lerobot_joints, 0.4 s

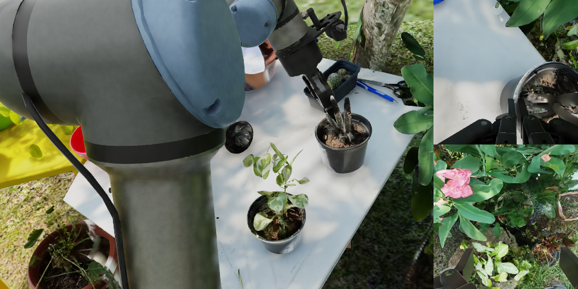R joints -73 -54 -112 -77 81 14, 374 -376 420, 46 -3 -89, -2 -100 3, 88. L joints -84 -122 -86 -75 65 68, 633 126 92, -17 -44 -88, -83 -42 37, 5. Camera 0 0 713, 59 39 -71, 32 -92 -24
{"right_j1.pos": -73.3, "right_j2.pos": -54.5, "right_j3.pos": -112.0, "right_j4.pos": -77.3, "right_j5.pos": 80.7, "right_j6.pos": 14.2, "right_grip.pos": 100, "left_j1.pos": -84.0, "left_j2.pos": -121.8, "left_j3.pos": -86.1, "left_j4.pos": -75.5, "left_j5.pos": 65.4, "left_j6.pos": 67.6, "left_grip.pos": 6}

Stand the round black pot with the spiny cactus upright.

{"right_j1.pos": -73.3, "right_j2.pos": -54.5, "right_j3.pos": -112.0, "right_j4.pos": -77.3, "right_j5.pos": 80.7, "right_j6.pos": 14.2, "right_grip.pos": 100, "left_j1.pos": -84.0, "left_j2.pos": -121.8, "left_j3.pos": -86.1, "left_j4.pos": -75.5, "left_j5.pos": 65.4, "left_j6.pos": 67.6, "left_grip.pos": 32}
